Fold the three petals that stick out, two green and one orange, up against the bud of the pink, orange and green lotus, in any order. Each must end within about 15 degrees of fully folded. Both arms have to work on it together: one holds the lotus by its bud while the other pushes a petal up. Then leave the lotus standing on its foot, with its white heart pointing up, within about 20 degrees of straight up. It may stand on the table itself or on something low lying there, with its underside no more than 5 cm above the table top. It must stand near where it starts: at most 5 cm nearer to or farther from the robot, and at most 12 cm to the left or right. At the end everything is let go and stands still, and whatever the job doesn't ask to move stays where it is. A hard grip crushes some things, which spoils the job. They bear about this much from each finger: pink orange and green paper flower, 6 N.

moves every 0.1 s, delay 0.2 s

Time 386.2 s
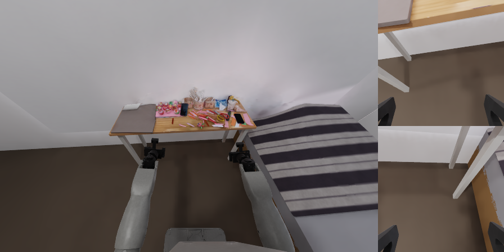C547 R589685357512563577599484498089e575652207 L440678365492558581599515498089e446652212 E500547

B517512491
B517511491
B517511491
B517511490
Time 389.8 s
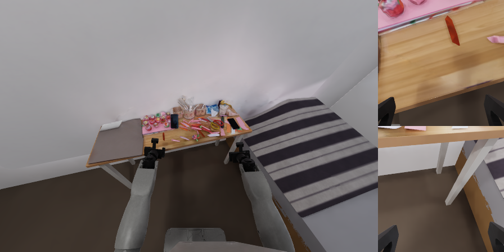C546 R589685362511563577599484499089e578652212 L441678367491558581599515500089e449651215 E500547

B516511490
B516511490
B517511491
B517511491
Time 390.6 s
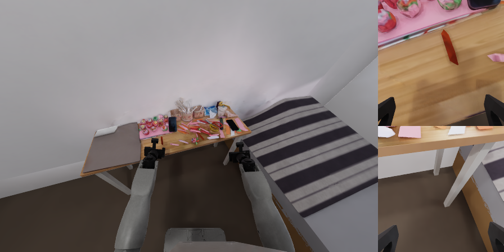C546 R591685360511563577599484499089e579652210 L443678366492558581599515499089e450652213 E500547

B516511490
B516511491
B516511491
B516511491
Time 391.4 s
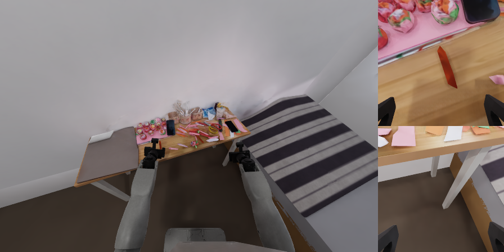C547 R591687360510563577599484500089e581654210 L442680364490558581599515501089e452654212 E500547

B516511491
B516511491
B516511490
B516511490
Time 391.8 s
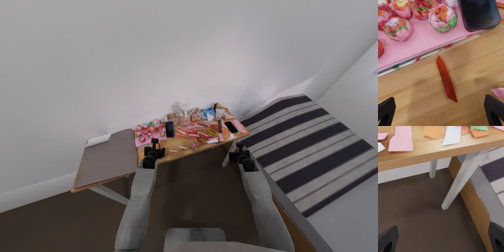C547 R588689356512563577599484498089e575656206 L440682363492558581599515499089e446656211 E500547

B517512490
B517512491
B513509494
B508506497
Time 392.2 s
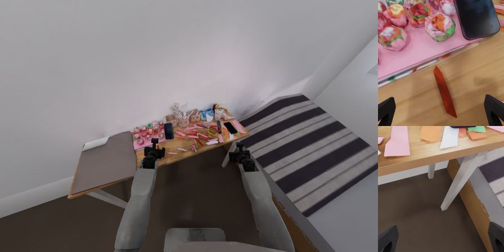C547 R587686357512563577599484498089e574653207 L438680364492558581599515499089e445653211 E500547

B504503499
hold
hold
hold
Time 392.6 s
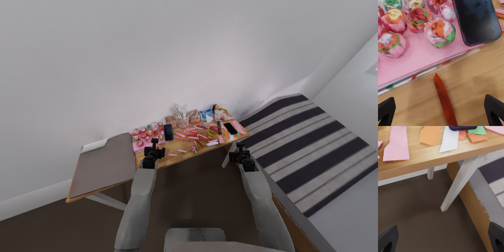C547 R590691359510563577599484500089e580658208 L442684363491558581599515500089e451658211 E500547

L504501501500505500471
L508502502501510500471
L513501503502515501484
L515503504502518501500
L516504504501519501500
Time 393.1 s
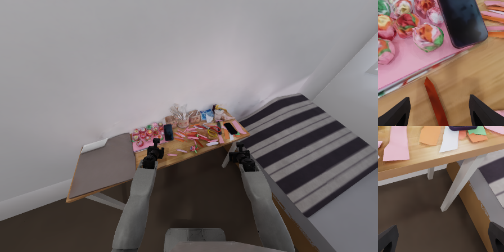C547 R590691359510563577599484500089e580658208 L446683364499557582598515491059e447657211 E500547

L517504505501519501500
L517501507502519501500
L517499508503519501500
L516501507503519501500
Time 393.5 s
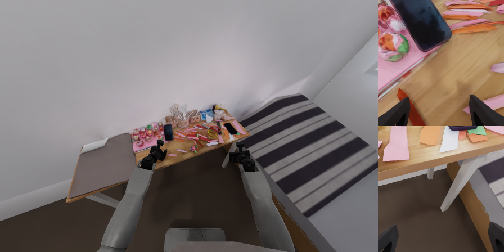C547 R590691359510563577599484500089e580658208 L455686364522556580592515465059e435654212 E500547

L517503506502519501500
L517503507502519501500
L517501508503519501500
L516500508503519501500
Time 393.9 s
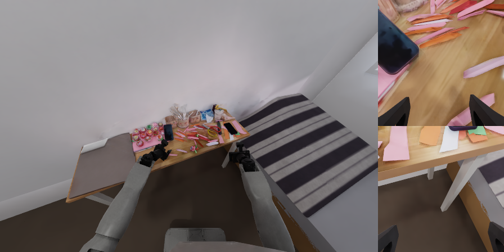C547 R590691359510563577599484500089e580658208 L464688365544554572579516440059e425651219 E500547

L517501508502519501500
L517502508502519501500
L517501509503518501500
L518500509503519501500
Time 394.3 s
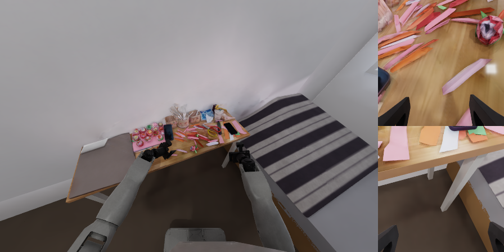C547 R590691359510563577599484500089e580658208 L473689367563552558559518421059e420648228 E500547

L518501508502519501500
L518501509502519500500
L518501510503518500500
L519502509503518500500
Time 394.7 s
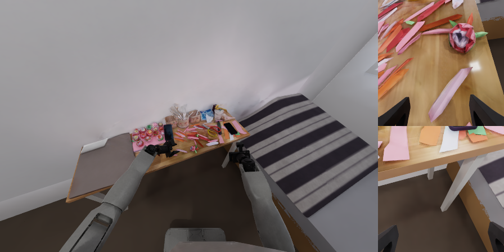C547 R590691359510563577599484500089e580658208 L482691368577551540534520408059e421645241 E500547

L521502506502517500500
L514500506501511500500
L510500506502509500500
L510502503502509500500
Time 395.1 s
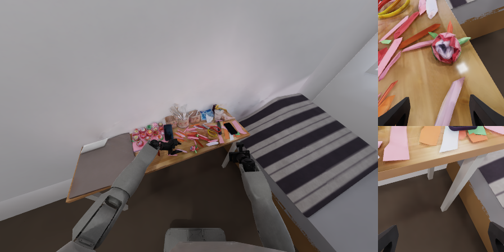C547 R590691359510563577599484500089e580658208 L489692369584550521511523403059e424641253 E500547

L508505502500508501500
L508502502500507500500
L509500503501507500500
L508500503501508500500
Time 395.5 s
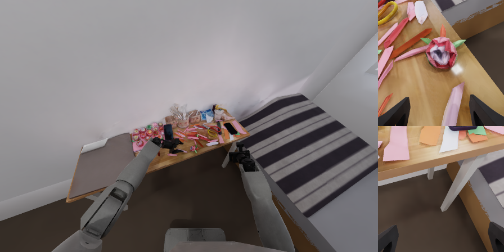C547 R590691359510563577599484500089e580658208 L492693370586550512500524403059e428639259 E500547

L507502502501509500500
L506501502501506499500
L504499503
hold
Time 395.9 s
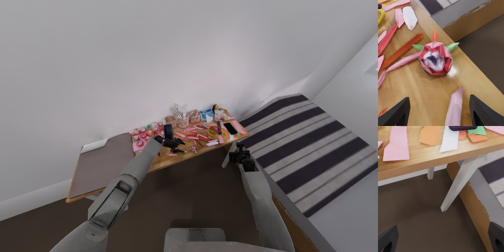C547 R590691359510563577599484500089e580658208 L494694370587550503489525404059e431638265 E500547

hold
hold
hold
hold
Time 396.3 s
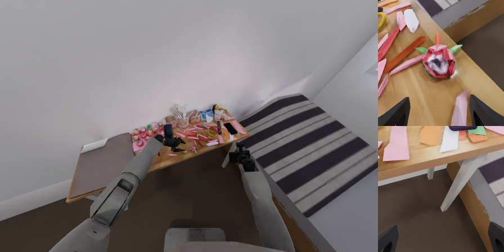C547 R590691359510563577599484500089e580658208 L495694371587549502488526404059e433637266 E500547

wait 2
L507502499
L514504499499501500500
L522506499
L524507500498500500500
L521504502
L515504503
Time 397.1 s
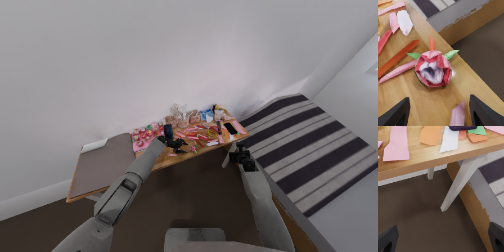C547 R590691359510563577599484500089e580658208 L500696369587549500487524404059e436637267 E500547

L511504502
L509504502499500500500
L507503502
L508502502
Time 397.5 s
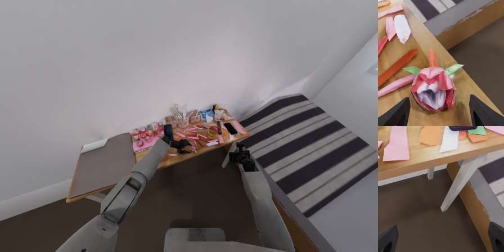C547 R590691359510563577599484500089e580658208 L506698369587549500487523404059e440638268 E500547

L506501502
L505502502
L505502502
L504502502
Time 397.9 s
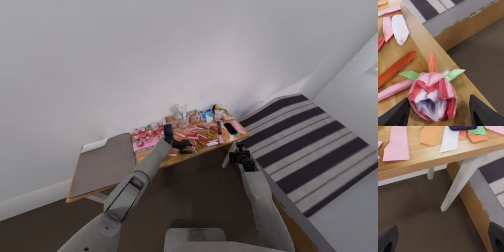C547 R590691359510563577599484500089e580658208 L509699369587549499487522403059e442638269 E500547

L503500501
L501499502
L499499502
L499499502
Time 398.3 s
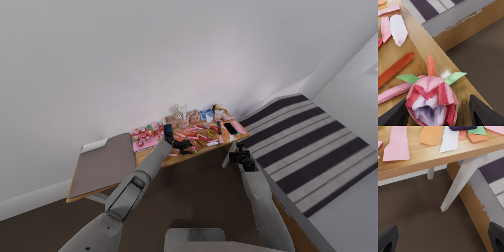C547 R590691359510563577599484500089e580658208 L511700369587549499487522403059e443638269 E500547

L499499502
L499500502
hold
hold
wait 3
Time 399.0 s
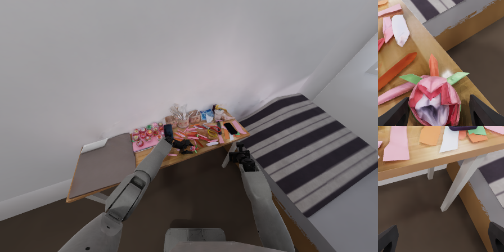C547 R590691359510563577599484500089e580658208 L510700370587549499487522403059e443638269 E500547

R495498504499496503460 L500500501500500500489
R491497507499492505460 L500499502500500500489
R484493513498488508460 L500499502500500500481
R481488519498487509460 L501498501500501500488
R476485523499485510461 L501499500500501500494
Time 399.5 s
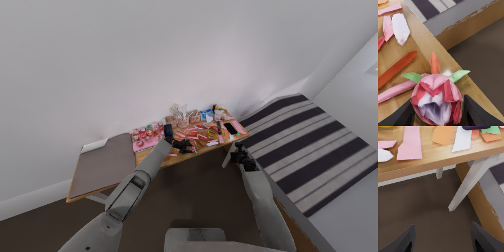C547 R586691359500565576599490508047e583657210 L510700370587549500487522403045e443637270 E500547

R475485524499485510477
R476488522498485510500
R477488522498485510500
R475487522498485510500 L501497500
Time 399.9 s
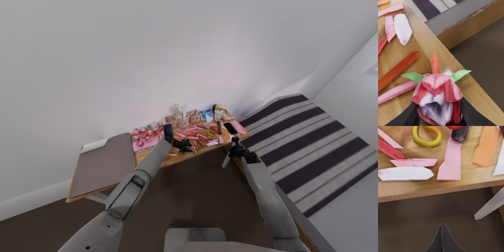C547 R575687367474565571596506529000e591656219 L510699371587549500487522403036e443637270 E500547

R475488522499486510500 L500495500
R474488522499486511500 L500489501504498499500
R473489521498485511500 L500485501508496498500
R473490520498485510500e511485540 L498483502512495497500
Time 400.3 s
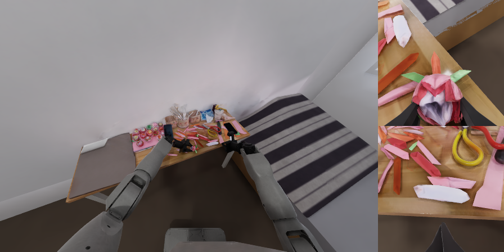C547 R563683373450561561585522548000e596652232 L511698371587549500486524404036e443638269 E500547

R475489521499486510500 L493489498514494498500
R475490520499486510500 L493490497515494498500
R474492519499486510500 L495487498515494497500
R469492517499485511500 L496485502515494497500
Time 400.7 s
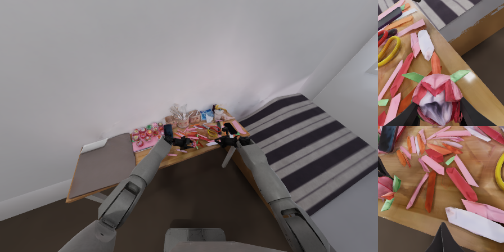C547 R550681379428553545568537564000e598647247 L512690374589544515495542409036e438640263 E500547

R469492517499486511500 L496484503516494497500
R465493514498486511500 L495485504516494497500
R462494511498485511500 L493485506515494496500
R475495508499491507500 L495493502508497498500
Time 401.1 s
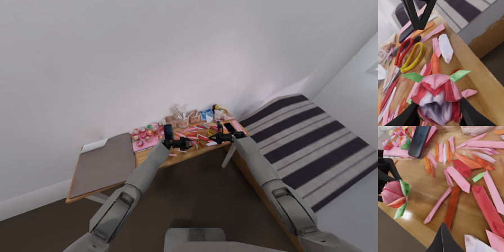C547 R539680384414543527546547575000e595641262 L511683375588535532504561421036e434643255 E500547

R479494505500495505500 L496497501508497499500
R477494500500494505500 L496494505511496498500
R482500498499495504500 L497493504510496497500
R486499497 L497497502507497498500
